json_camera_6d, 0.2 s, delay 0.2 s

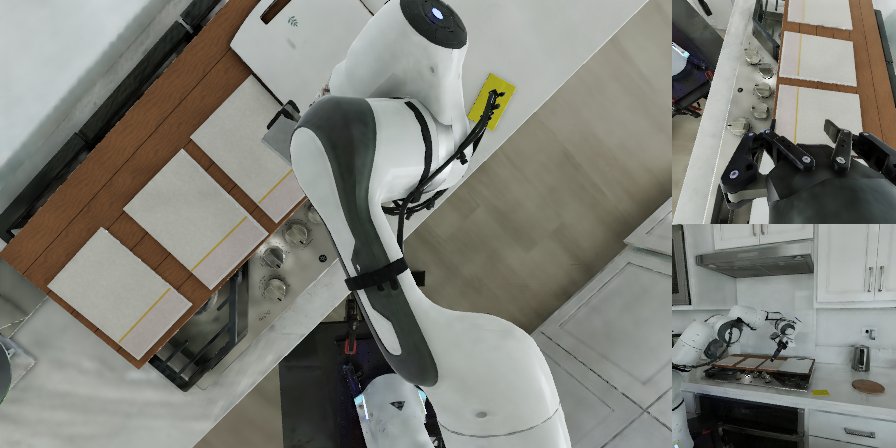R -63 -96 627, -44 25 86, -75 -63 -20, 82. Camera 759, 4 16 -99
{"arm": {"position": [-0.063, -0.096, 0.627], "rotation": [-0.493, 0.736, -0.464, -0.754, -0.627, -0.196], "gripper": 0.082}}

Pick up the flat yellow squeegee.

{"arm": {"position": [0.000, -0.113, 0.623], "rotation": [-0.500, 0.783, -0.369, -0.793, -0.585, -0.167], "gripper": 0.082}}
